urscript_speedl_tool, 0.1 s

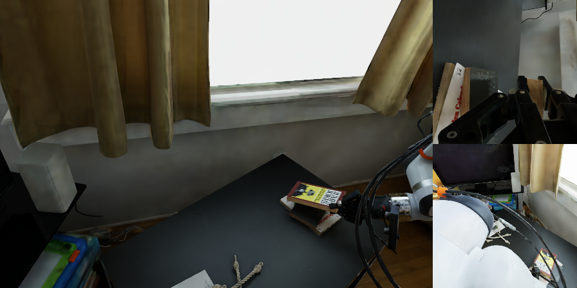R 442 742 645, -93 32 18, -28 -94 21, 17. Camera 862, 4 60 80, 100 -6 0

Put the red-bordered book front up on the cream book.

speedl(in_tool([-0.025, 0.012, 0.005, -0.03, -0.11, 0.05]), a=5)
rq_move(255)
